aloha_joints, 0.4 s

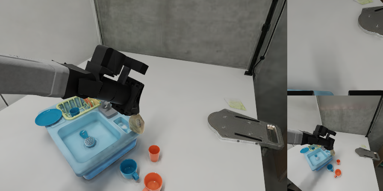R joints -16 129 98 -9 3 4, 563 -165 203, 73 -26 -64, -35 -94 -2, 8. Camera 192 -371 565, 74 35 -58, 40 -92 -4
[-0.277, 2.258, 1.716, -0.155, 0.047, 0.070, 0.11]

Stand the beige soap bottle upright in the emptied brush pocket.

[-0.147, 2.241, 1.796, -0.262, 0.249, 0.237, 0.00]
